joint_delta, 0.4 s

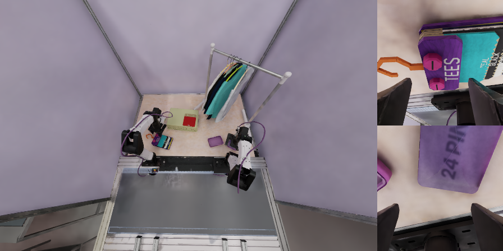R joints -22 47 30 -58 -3 0, 118 -344 55, 26 -4 -97, -36 -93 -6, 91. L joints -9 88 62 -64 -4 13, 223 291 87, 1 6 -100, -37 -93 -6, 71. Camera -164 -15 962, 47 3 -88, 1 -100 -3

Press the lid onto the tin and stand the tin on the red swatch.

R477623550585548543501 L500500500500500500501
